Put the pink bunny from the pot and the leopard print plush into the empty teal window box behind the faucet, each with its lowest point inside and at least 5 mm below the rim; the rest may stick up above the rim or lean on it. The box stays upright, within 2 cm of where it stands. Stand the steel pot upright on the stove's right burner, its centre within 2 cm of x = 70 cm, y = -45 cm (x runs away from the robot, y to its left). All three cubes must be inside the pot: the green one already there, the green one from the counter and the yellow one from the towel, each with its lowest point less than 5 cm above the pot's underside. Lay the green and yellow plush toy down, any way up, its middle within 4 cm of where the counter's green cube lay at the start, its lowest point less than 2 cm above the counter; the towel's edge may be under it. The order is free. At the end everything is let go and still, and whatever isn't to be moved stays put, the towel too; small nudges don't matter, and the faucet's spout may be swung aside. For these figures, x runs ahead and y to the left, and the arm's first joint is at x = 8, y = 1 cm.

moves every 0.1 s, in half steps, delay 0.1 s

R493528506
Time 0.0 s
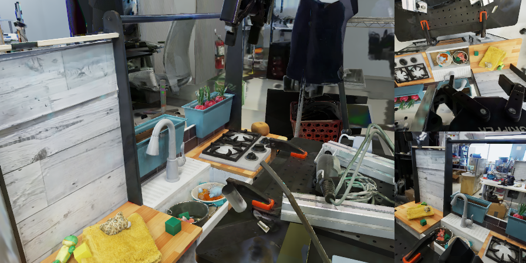C521 R524523422485599504438494422090e631417364

R486556514496500499500
R477580519
R473596524495498496494
R470602527493498495494
R469600529493496497500
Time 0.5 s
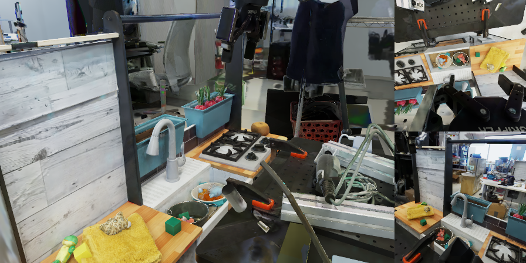C521 R522533423486599503438494422086e624415369

R467598530493496497500
R462596532494496498500
R460592531494496498500
R458594531494496498495
R457596533492496499495
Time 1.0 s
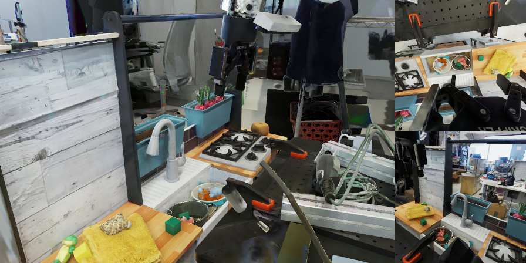C521 R519551427489599500438494421083e606414380

R457594533492496499500
R458596535494496498500
R458598535494496498500
R458598535
R458600535494498498494
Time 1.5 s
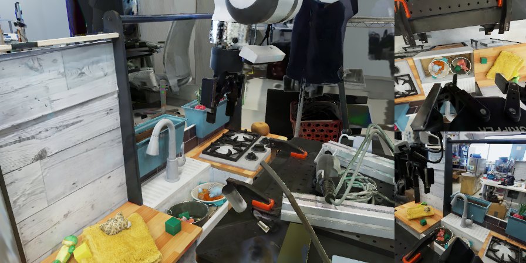C521 R515567430492600496439492421079e589419391

R459602538494498498494
R459600538
R459600540496498500500
R459602538496496500500
R459600533494496500500
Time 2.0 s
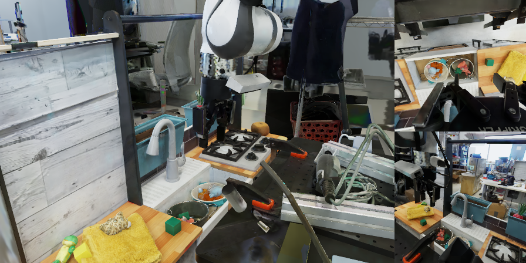C521 R511585434494600494439491421072e573429402

R457600533494496500495
R455602532493498502495
R455600532495498502500
R455602532495498502500
R455602532495498502500
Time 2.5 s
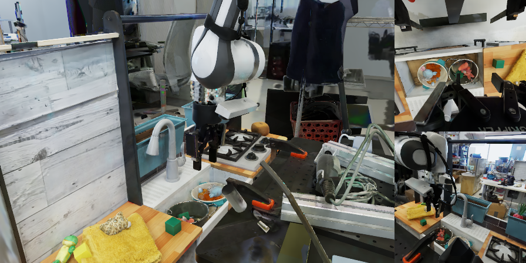C521 R507602438497599490440491420067e561442411

R455602532495498502500
R455602532495498502495
R455602532495498502495
R458598531495496502500
R464574525495496502500
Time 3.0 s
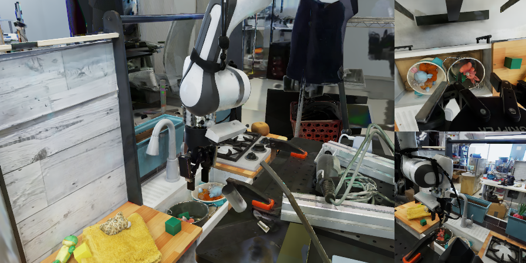C521 R502619442499599488440490420062e553457418

R468564522495496502500
R471552519495498502500
R472546517495498502500
R474540516496496500500
R478534513496496500500
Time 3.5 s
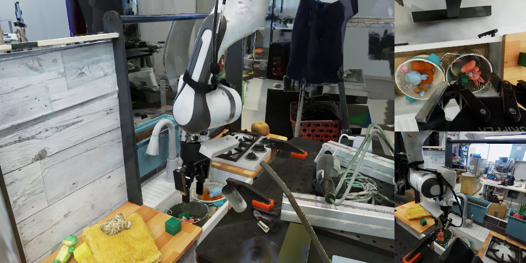C521 R499630445499599487440489421062e550468421

R482528512496496500500
R485526511496496500500
R487524512496496500500
R487522512496496500500
R487520512
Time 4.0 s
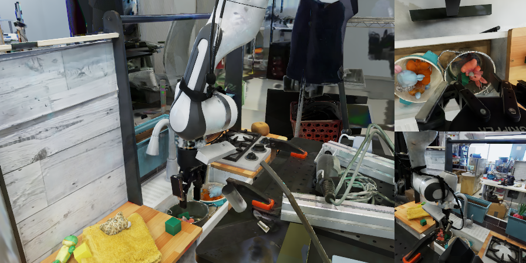C521 R497635446499599486440488421062e548473423

R489516511
R490510509
R493506508
R493504506
R493502506
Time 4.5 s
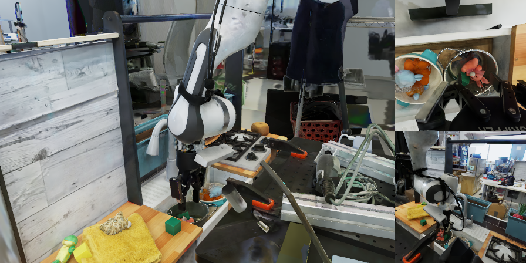C521 R496637446499599485441488421062e548475423

R493502506
R497502503
hold
hold
hold
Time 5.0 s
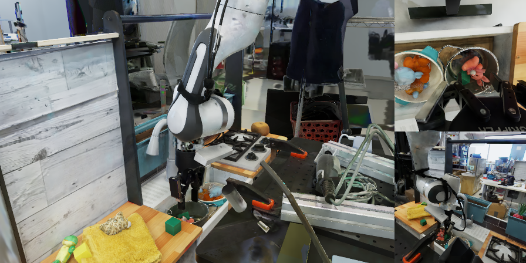C521 R496637447499599484442487420062e548476424

hold
hold
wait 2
R501516498
R500534496
R500550494
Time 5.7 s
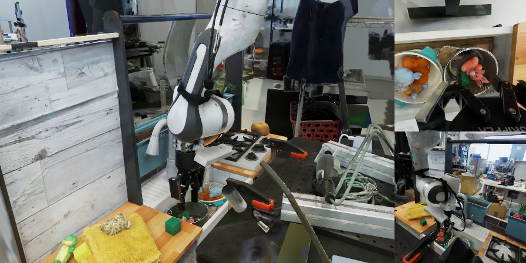C521 R496638447499599484442486420062e548477424

R498562493
R496566494501500503500
R491566496
R490558498
R489552500
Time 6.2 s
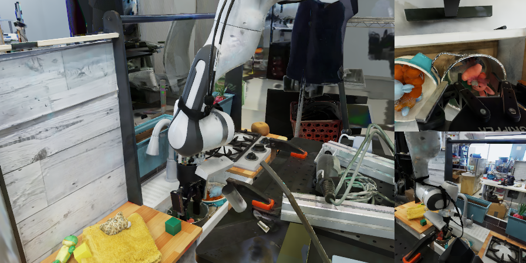C521 R497647444501598482442486420062e547484425

R488540502
R488530504
R490522503503500503460
R496522500503500503460
R499518497501500503460e498516499
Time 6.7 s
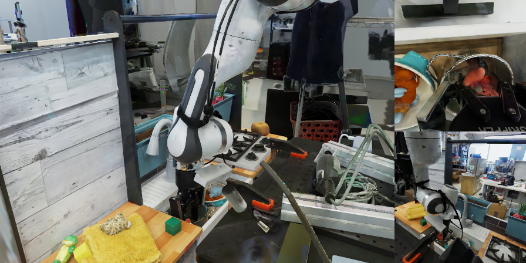C521 R495651445499598483442485420054e547489425

R502518494502500501460
R500512500501500503461
R497508503503500503471
R497506503503500503471
R497506503503502503471
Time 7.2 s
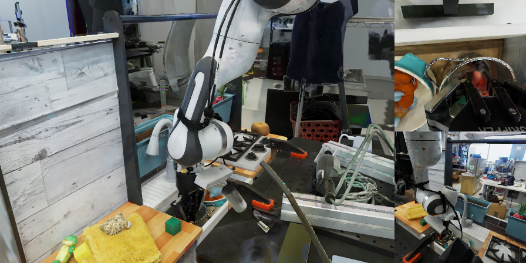C521 R496653444500598482442485420029e547490425

R497506503
R497506503
R497504501
hold
R499480502
R501456503
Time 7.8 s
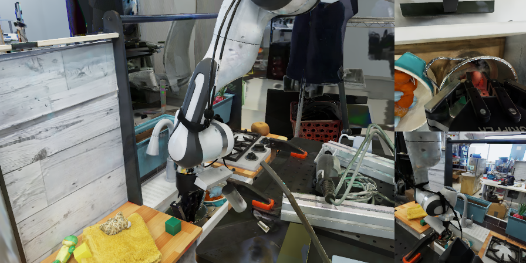C521 R495653445498599483442485420028e547490425

R500418504
R505382504
R508346501
R513322499
R519354495498498495490
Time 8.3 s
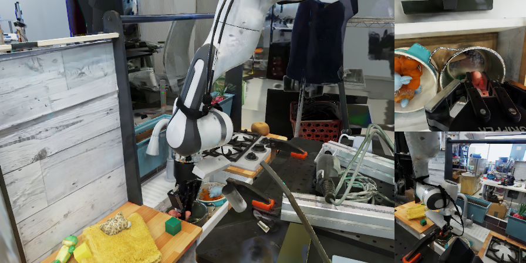C521 R493643447496599485442486420028e548482425

R530350490494500493490
R536348486495500491490
R537382487495500491490
R537414487497502492490
R538448485497502492490
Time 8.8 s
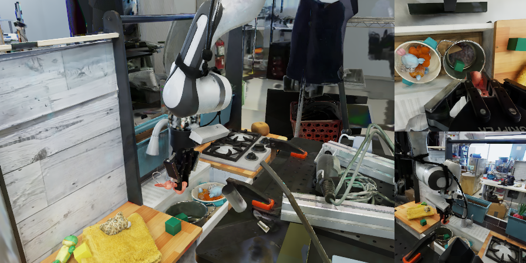C521 R491620448495599485443485419028e552464422

R538472485497502492490
R533480487497502492490
R530480490497502492490
R522478494498502495490
R512480496
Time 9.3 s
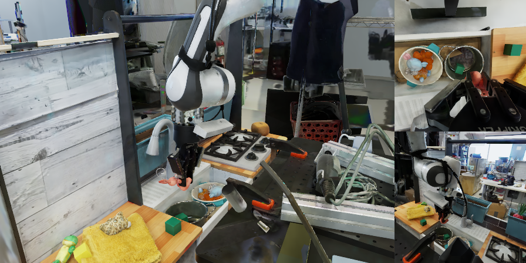C521 R494618447498599484443485419028e553460421

R506484496
R501494496
hold
R498506499
R497506501
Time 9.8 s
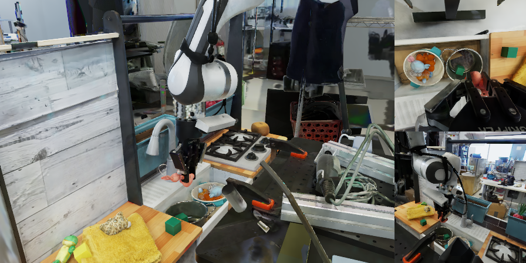C521 R496615446499599483442485420028e555457420

R495506502
R495506502
R495506502
R495506502
R495506502
R495506502
R506470522506496513490
R518434541509492527490
R530398561513488537490
R546370570513484544490
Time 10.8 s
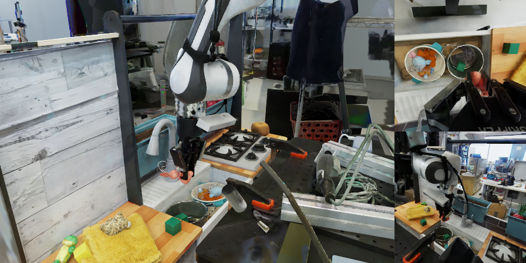C521 R495612450493599486444485419028e558455422

R545358578514484540490
R536356579514486536490
R518364580513488527490
R499374579513490522490
R484400573510492517490
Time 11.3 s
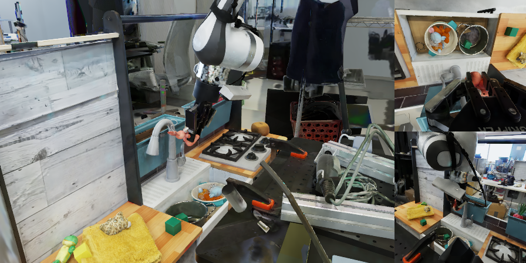C521 R498590467471596493452479415027e577443429

R476420566508492514490
R469438563505492510490
R460458568503492508490
R453474576502492507490
R450488579502492505490
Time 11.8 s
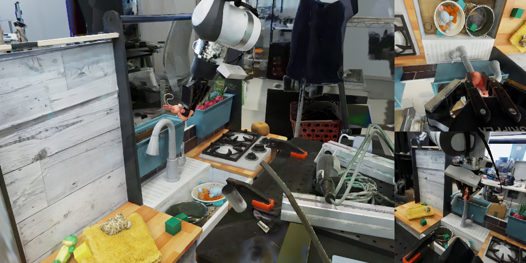C521 R493577480465594497454480414027e582440429

R445512584502492505490
R441532584503492503490
R438542581504492501490
R442558572504492501490
R448564561504494501490
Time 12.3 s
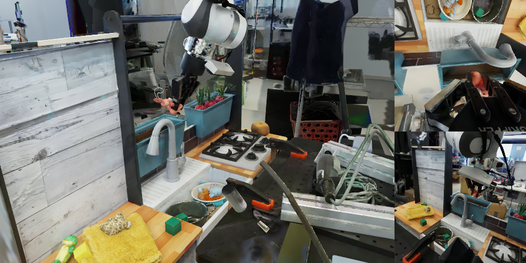C521 R485578493463593497455479413027e578448434

R459560549504494501490
R471556536502494501490
R480548529503494499490
R486540525503494499490
R487534521504494500490
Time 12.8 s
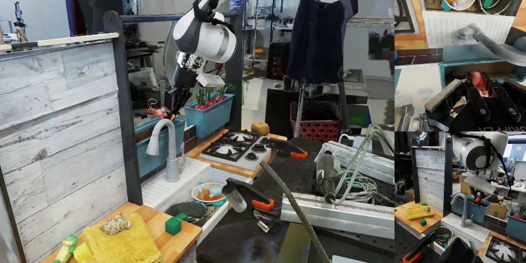C521 R479588498462593497455479413027e573459439

R491528518504494500490
R492520516504494500490
R493518517504494500490
R496518516504494500490
R496520516504494500490
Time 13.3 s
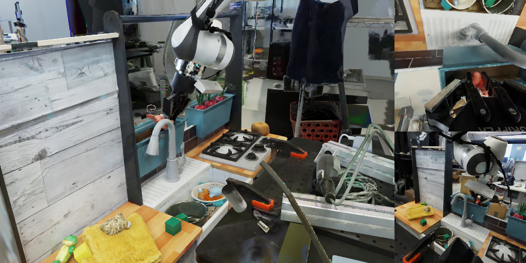C521 R478593499462593496455478413027e572463440

R499520514506494500490
R499514514506494500521
R498508516506494500521
R495502517506494500521
R495500517508494501513
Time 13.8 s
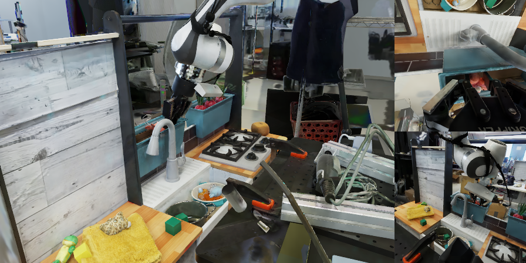C521 R478595499463593496455478414039e571465441

R496502516506494500500
R499502514506494500500
R497502512506494500500
R499502508
R498502506
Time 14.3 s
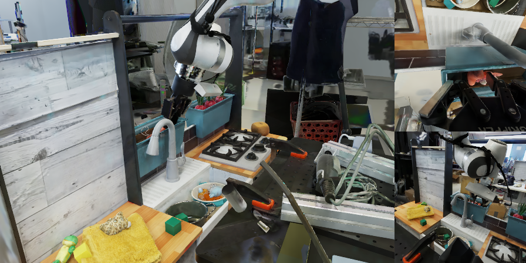C521 R478595500463593497457479412048e571465441

hold
hold
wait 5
R507460492
R514422486
R529396453499500502500
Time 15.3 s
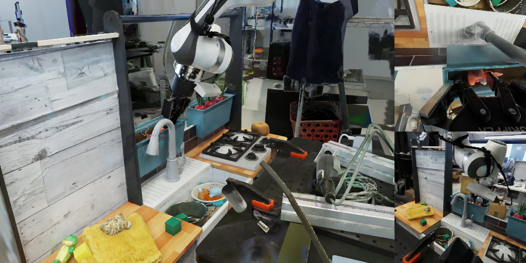C521 R477594501462593498458481411048e571464440

R544380414499500502500
R555394386497502503508
R562412376497504503508
R566430376497504503505
R560452401
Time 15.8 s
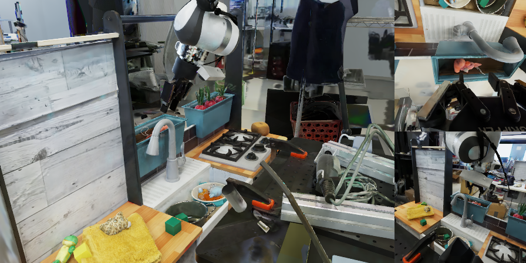C521 R479578491459591500459482411056e576450434

R551464402497502501500
R540472398499502502500
R531476388
R528478406
R522484406507490498506
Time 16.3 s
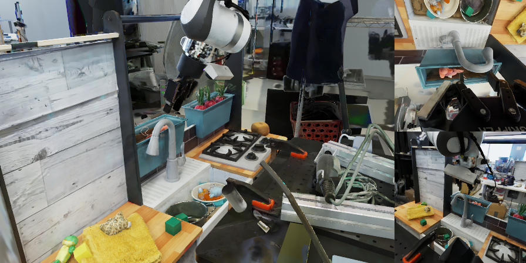C521 R482574475458591500459481411055e579441428

R517490408514482497506
R508498402521470495506
R501504399524460492500
R496510402530456490500
R495514408530454488500
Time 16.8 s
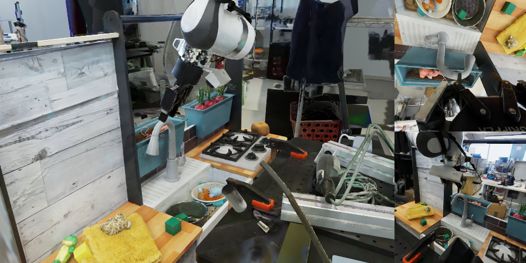C521 R479575459458591503474491404062e576438422

R492516411532454489500
R489518412530456490500
R497510437523468492500
R496514440522468494500
R491520441524466492500
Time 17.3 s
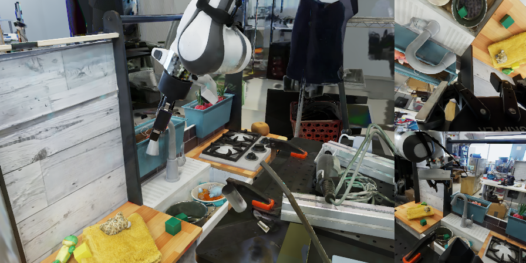C521 R473580443461592508501509400062e565439411

R496520451520470493500
R489528440522468494506
R483534435524464492506
R490528453519472495500
R485532451520468493500
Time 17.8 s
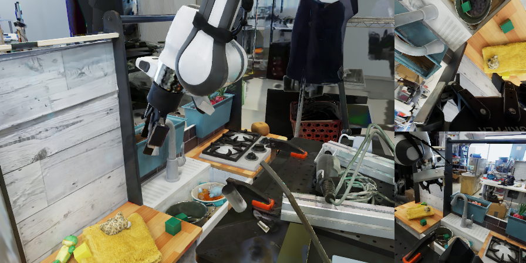C521 R469584431462592513522522405069e556441400

R480534453522464494500
R475536456526458493500
R470540452529456492500
R466548446522460487500
R461554442515466484500
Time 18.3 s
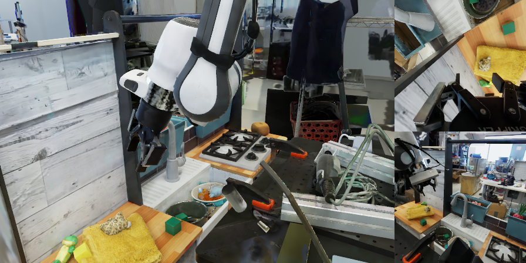C521 R464589420462591517546534418069e549445388

R466550455508474484500
R471556471502480477500
R475556486498482473500
R477552493496486473500
R481544495494490476500
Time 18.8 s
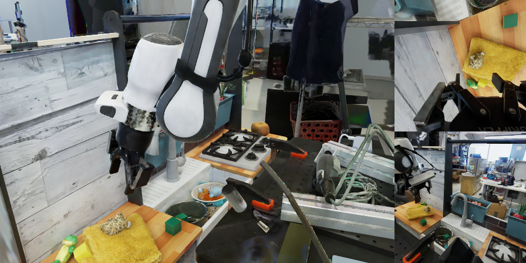C521 R457598411470594515563532429069e543452381

R484540496492490477500
R490538498491492479500
R494534500490492481500
R495532502491494484500
R496528500491494484500
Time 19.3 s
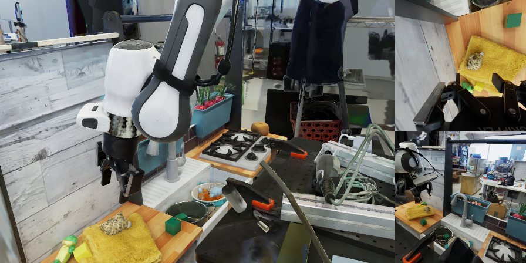C521 R454603410480597512571523434069e540457384

R497528497491494484500
R497526497491494484500
R499522497492496488500
R501516498493498491500
R505512498494500493500
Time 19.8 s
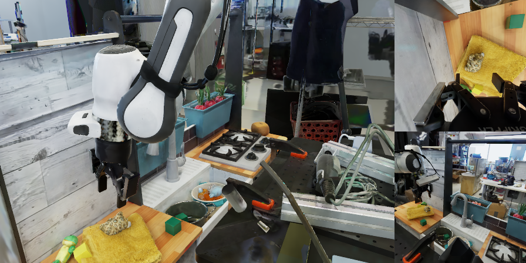C521 R452607410486599510575517436069e539461386

R507508498493502495500
R510506497493502495500
R510504497493502495500
R509504499495502496500
R504502500
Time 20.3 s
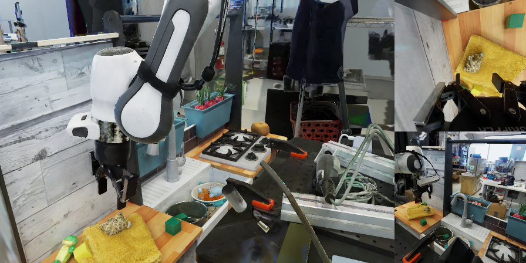C521 R452608409488599508576514436069e538462387

hold
hold
hold
hold
hold
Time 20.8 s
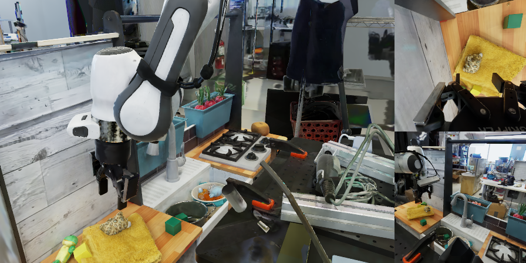C521 R453608409489599507575513436069e538462388

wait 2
R500530500
R500560500500504500500
R497560501
R490574503
R483580506500504504500
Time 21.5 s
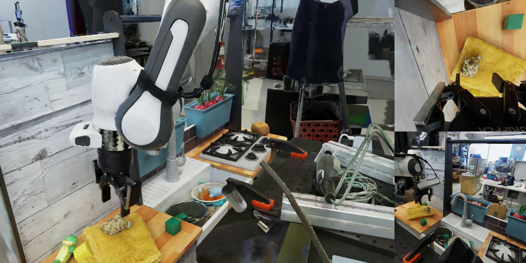C521 R454614409491599507576511436069e537466389

R477574508500504506500
R477566508500504506500
R477550508500504506500
R478534506500504506500
R480518503500504506460
